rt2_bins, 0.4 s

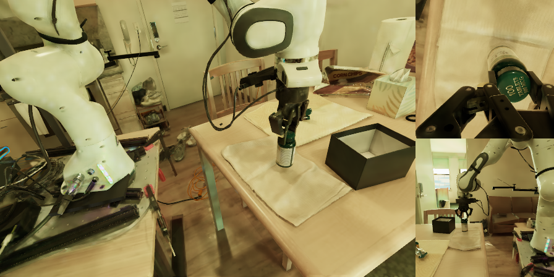R 534 -140 135, -2 2 -100, 88 47 -1, 40. Camera 278 -572 462, 8 84 -54, 97 -18 -14

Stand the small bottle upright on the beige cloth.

0 128 128 115 128 128 128 253
